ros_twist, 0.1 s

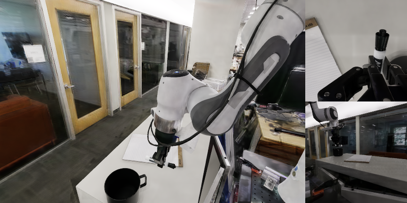R 466 226 136, 8 0 -100, -11 99 -1, 16. Camera 275 600 565, 49 -77 -40, -84 -55 3

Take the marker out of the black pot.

twist: {linear: {x: -0.035, y: -0.049, z: -0.132}, angular: {x: 0.06, y: -0.13, z: 0.03}}
gripper: {position: 0.000}
